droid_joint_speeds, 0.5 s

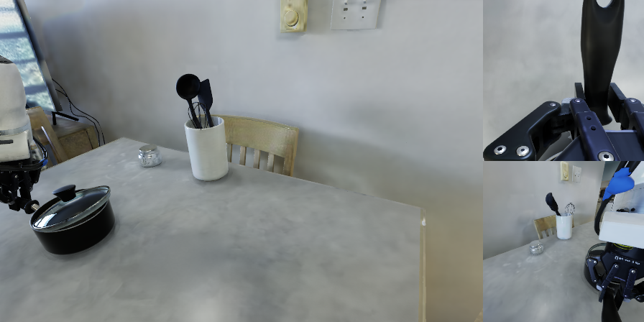R joints 15 16 12 -133 29 148 67, 448 281 94, -11 30 -95, 92 39 1, 29. Camera 287 -469 443, 75 48 -46, 51 -86 -6

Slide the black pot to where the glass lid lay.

[0.07, 0.08, -0.05, 0.10, 0.01, 0.09, 0.30, 1.00]
